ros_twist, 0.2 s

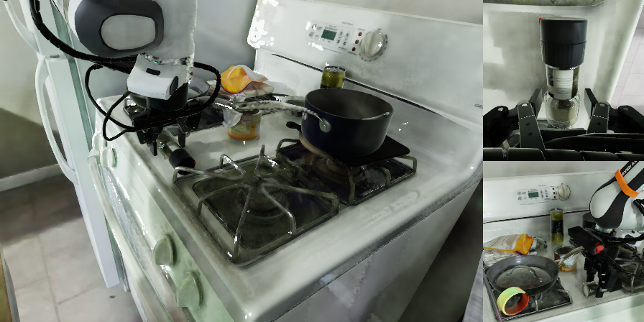R 454 160 21, 3 21 -98, -100 4 -2, 59. Camera 227 -363 342, 54 66 -53, 79 -61 5

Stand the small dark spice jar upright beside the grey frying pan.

twist: {linear: {x: -0.004, y: -0.039, z: 0.008}, angular: {x: 0.52, y: 0.04, z: -0.04}}
gripper: {position: 0.058}
